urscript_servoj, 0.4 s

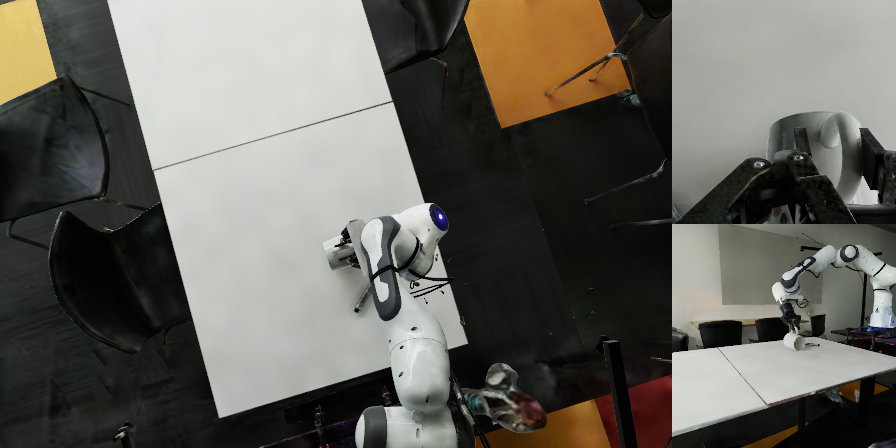R joints -27 53 5 -81 36 110 46, 651 -114 129, 0 67 -74, 100 0 0, 35. Camera 613 -89 1557, 8 -2 -100, -31 -95 0
servoj([-0.4708, 0.9201, 0.0959, -1.4070, 0.6258, 1.9218, 0.7998])
rq_move(154)

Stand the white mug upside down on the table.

servoj([-0.4688, 0.9173, 0.0927, -1.4098, 0.6278, 1.9260, 0.7984])
rq_move(165)
